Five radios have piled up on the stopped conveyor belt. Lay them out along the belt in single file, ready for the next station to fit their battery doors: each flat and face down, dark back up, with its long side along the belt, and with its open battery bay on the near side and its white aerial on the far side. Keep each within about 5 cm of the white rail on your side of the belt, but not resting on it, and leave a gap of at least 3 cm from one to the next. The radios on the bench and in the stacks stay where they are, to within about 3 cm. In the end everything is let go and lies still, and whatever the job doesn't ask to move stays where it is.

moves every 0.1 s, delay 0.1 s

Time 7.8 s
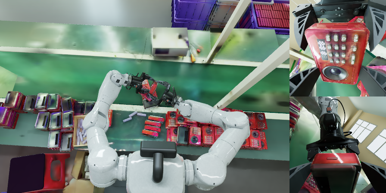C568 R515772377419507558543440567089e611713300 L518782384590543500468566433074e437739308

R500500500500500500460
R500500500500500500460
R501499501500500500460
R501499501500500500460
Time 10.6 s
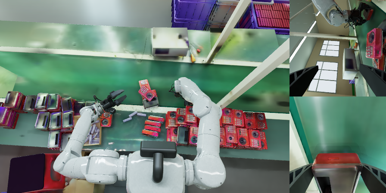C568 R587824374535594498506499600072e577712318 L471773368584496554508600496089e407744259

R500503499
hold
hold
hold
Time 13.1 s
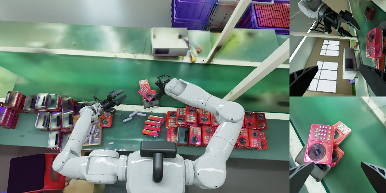C568 R523792379463585538560490580089e601706309 L471773368584495554508600496089e406744259

R468525486504507513500
R484518492501503507500
R495507495
R500498502
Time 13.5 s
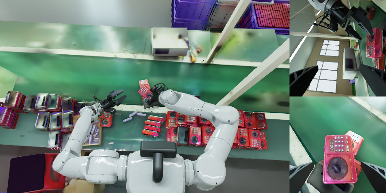C568 R512799375455576546567495574089e600715308 L471773368584495554508600496089e406744259

R499498501
R499498501
R500498501
hold
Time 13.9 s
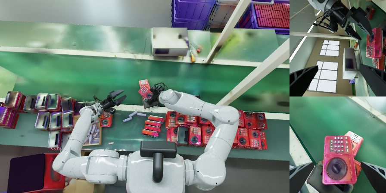C568 R512799376455576546567495574089e600715308 L471773368584495554508600496089e406744259

hold
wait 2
R495508507500500504500
R490516514500500508500
R490521513500500505500
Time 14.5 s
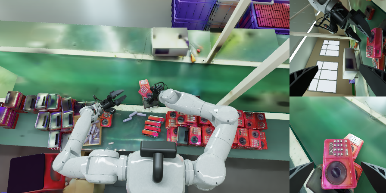C568 R510800378451574546567498575089e599716308 L471773368584495554508600496089e406744259

R490520509
R490515506
R492513504
R496507503
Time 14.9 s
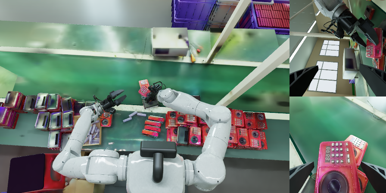C568 R506806382449572546567499574089e594720310 L471773368584495554508600496089e406744259

R499504500
R500502499
R500502499
R500502499
R500502499
R500502499
hold
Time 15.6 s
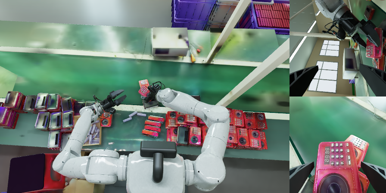C568 R506807382449572546567499575089e592721310 L471773368584495554508600496089e406744259

hold
hold
hold
R500500500500500500460
R500500500500500500460
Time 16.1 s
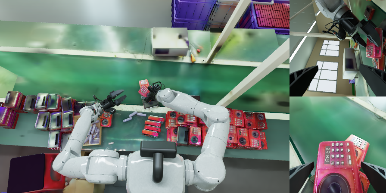C568 R506807382449572546567499575082e592721310 L471773368584495554508600496089e406744259

R500500500500500500460
R500500500500500499460 Le494492503
R500487500497501502460 Le493491504
R499474500494502504460
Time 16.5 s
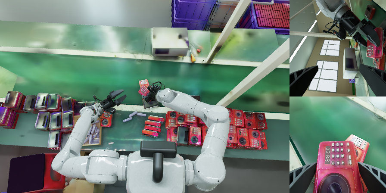C568 R506807382449573545567500574072e592721310 L471773368584495554508600496089e405743259

R495463502487505512490
R491460500480507519490
R490463500478509520490
R488464501478509520490 Le494492504
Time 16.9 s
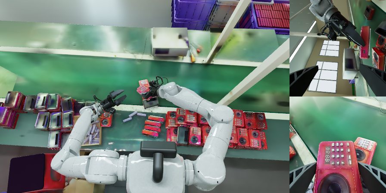C568 R503795380438571533569530566072e595718309 L471773368584495554508600496089e405742260

R483466497477508521490 L502490509501498493500e500499507
R484468496477508520490 L505481517501496487500
R481468495477508520490 L512480521501496485500
R480468495477508520490 L516485520501497488500
